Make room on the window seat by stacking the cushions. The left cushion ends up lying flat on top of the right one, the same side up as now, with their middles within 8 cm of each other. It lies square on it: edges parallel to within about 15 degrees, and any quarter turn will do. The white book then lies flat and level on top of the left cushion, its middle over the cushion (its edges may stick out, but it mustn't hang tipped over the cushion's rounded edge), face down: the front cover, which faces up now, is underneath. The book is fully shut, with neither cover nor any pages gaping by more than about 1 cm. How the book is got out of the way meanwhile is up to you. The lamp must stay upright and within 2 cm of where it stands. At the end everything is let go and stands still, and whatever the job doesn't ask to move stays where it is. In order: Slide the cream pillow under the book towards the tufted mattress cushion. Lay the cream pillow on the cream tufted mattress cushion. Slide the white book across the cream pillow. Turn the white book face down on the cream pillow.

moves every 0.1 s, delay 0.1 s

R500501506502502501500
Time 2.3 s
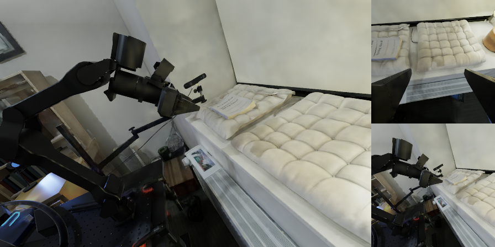C524 R494535348573566514520499402087

R500503511505503502500
R501503514506504502500
R501503513505505503500
R500503514506504503500
R500503512505504502500
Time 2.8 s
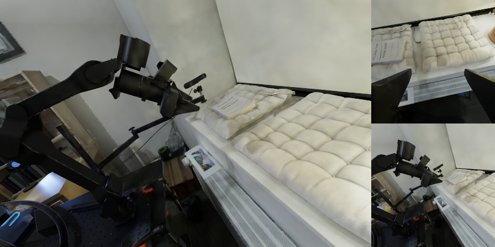C524 R494536354572568516515507401087

R501503512505504502500
R501503514505504502500
R501503514506504502500
R500503513506504502500
R501502514506504502500
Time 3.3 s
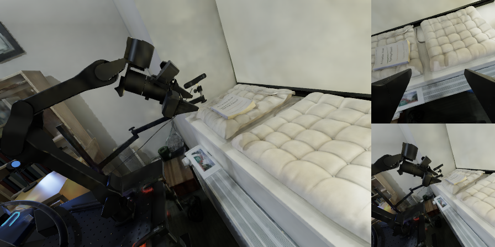C524 R493538361570569517508516402087

R501501512505504502500
R501501512505504502500
R501502512505504502500
R500503514505504503500
R500503515506504503500
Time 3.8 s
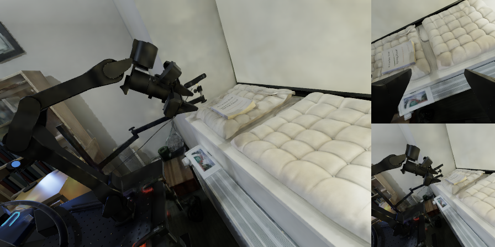C524 R493539367568571519502524403087

R501502514506505502500
R501501512505504501500
R501501512505504502500
R501503513505504502500
R501503514506504502500
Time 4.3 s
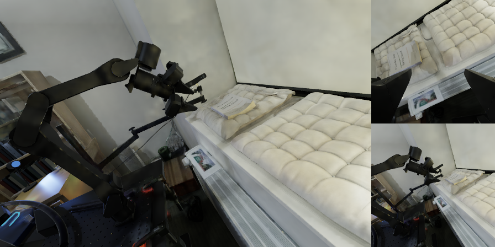C524 R493541375566572520493533406087

R501502514506504502500
R501502514506504502500
R501502513505504502500
R501503512505504502500
R501502513505504502500
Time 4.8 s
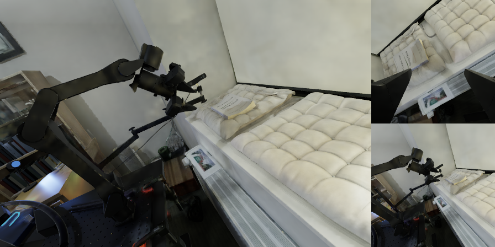C524 R493542381565573523487540409087

R501503514505504503500
R501503514506504503500
R501502514506504502500
R501502513505504502500
R501503513505504502500
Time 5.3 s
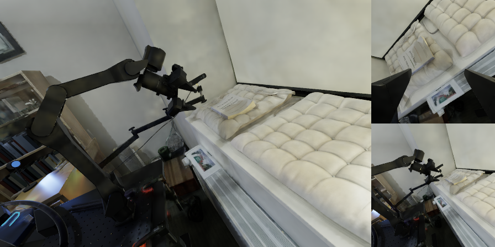C524 R493544389563573525478548415087

R501503513505504502500
R501504513506504502500
R500504514506505502500
R501505514505505502500
R501504512504504502500
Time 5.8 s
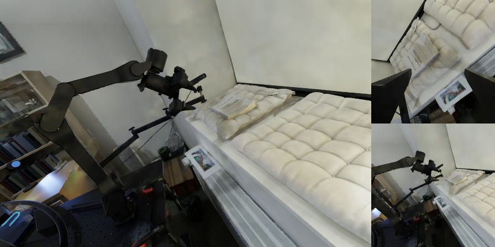C524 R493547396562574527470554421087

R501505511504504502500
R501506512505504502500
R500508513505505503500
R500509512504505503500
R500509511504505503500
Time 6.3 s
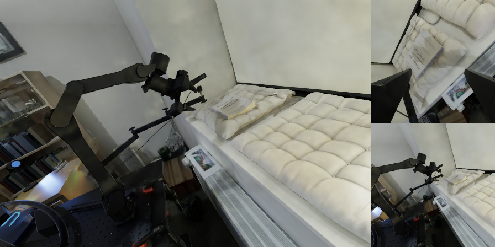C524 R492550402561574527462558428087

R502507511504505502500
R501504508503504501500
R500505508503503501500
R501507509503504502500
R501511510503505503500
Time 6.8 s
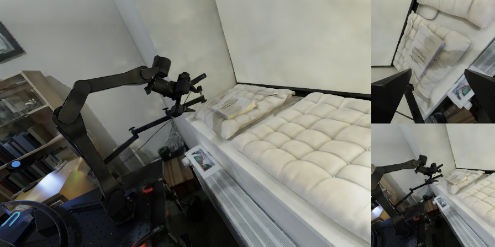C524 R492553407560575527456560433087

R500510511504505502500
R501509511504505502500
R501510511504505502500
R501508509503504502500
R501508508503504502500
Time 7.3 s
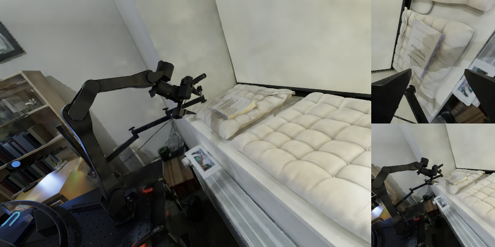C524 R492559412559576527448562441087

R500509510503505502500
R501510510503505502500
R500511511503505503500
R501509511504505502500
R501509511504505502500
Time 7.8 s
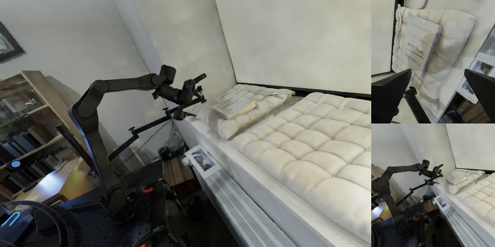C524 R492564417558577526441562448087

R501509509503504502500
R501508509503503501500
R501510509502503502500
R501512509502503502500
R501511509502503501500
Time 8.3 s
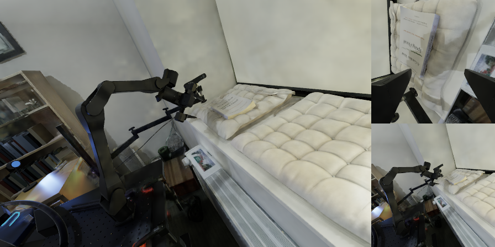C524 R491569422557578526436562455087

R502511509502503501500
R501512509502503501500
R501511509502503502500
R500508507502502501500
R501507505
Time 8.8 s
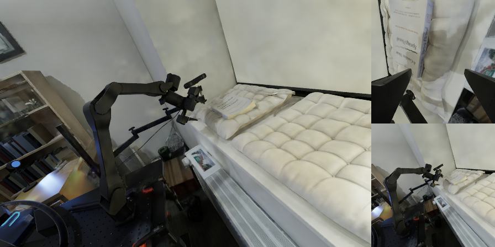C524 R491575427556578526432562460087

R501509505501501500500
R502509505
R501508505500502501500
R502506504
R502505504
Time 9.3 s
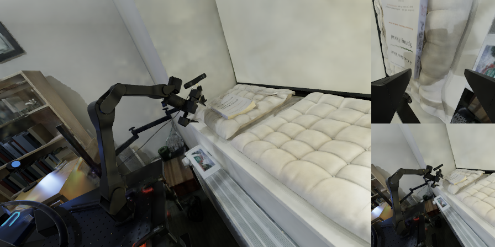C524 R492579429556579526431561461087

R502506503501501500500
R501505503
R501505503
R501505502
R502504502
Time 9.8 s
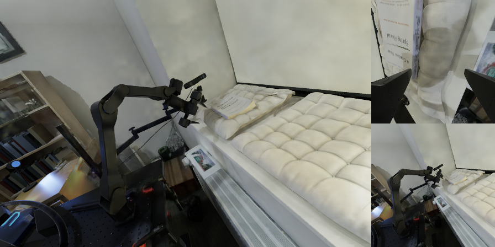C524 R492582431556579526431561462087

R501503503501501501500
R501503502
R501504502
R501504502
R500505502
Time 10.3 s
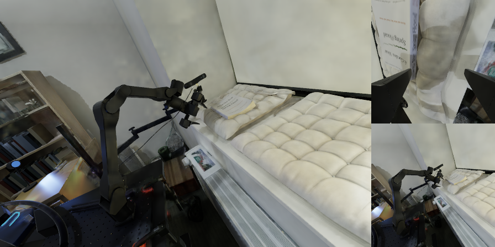C524 R492583432555579526430561463087

R501504503
R501502503
R501503502501501500500
R501503501
hold
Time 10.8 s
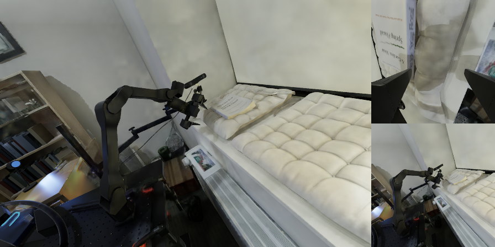C524 R492585433555579526430561464087

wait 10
R500501501
R500502502
R500504502
R500504503
R501502502
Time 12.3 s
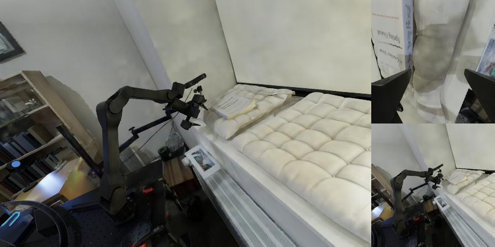C524 R492587433555579526429561464087

R501501502
R500502501
R500503502
R500504502
R500503502
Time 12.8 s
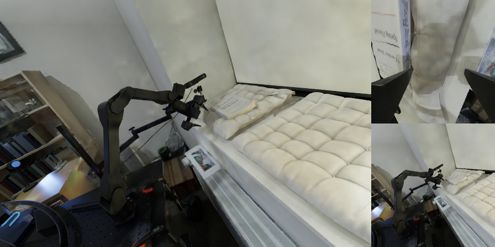C524 R492588434556579526429561464087

R500501502
R501502501
R501503502
R500504503
R500502502
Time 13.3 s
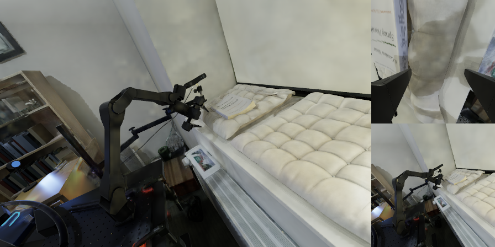C524 R492590435555579526429561464087

R500502501
R501502501
R500503500
R500504499
R500505499
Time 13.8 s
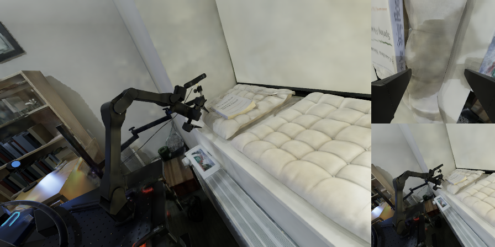C524 R492592436556579526429561464087

R500504500
R500503501
R500504499
R499503500
R499504500
